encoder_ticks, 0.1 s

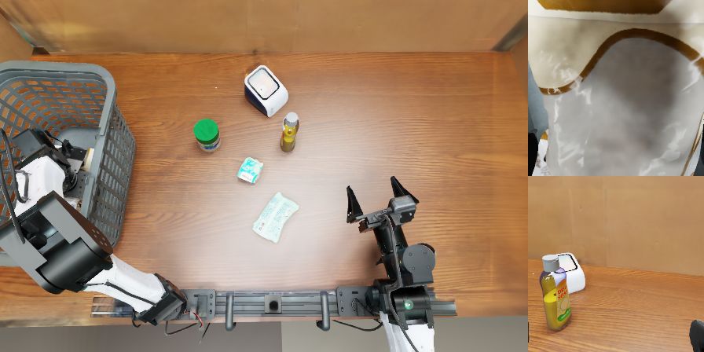R joints 3 0 0 -2 -8 -1, 242 -212 199, 98 20 0, 20 -98 1, 98. L joints 40 109 72 -38 -15 45, 288 535 63, 5 37 -93, -7 -92 -38, 97. Camera 29 34 896, 33 -1 -95, -2 -100 0
2081,2048,2053,2026,1952,2040,98,2498,3283,2872,1615,1873,2564,97

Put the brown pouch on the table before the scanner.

2081,2048,2053,2026,1952,2040,98,2502,3288,2880,1616,1877,2564,98
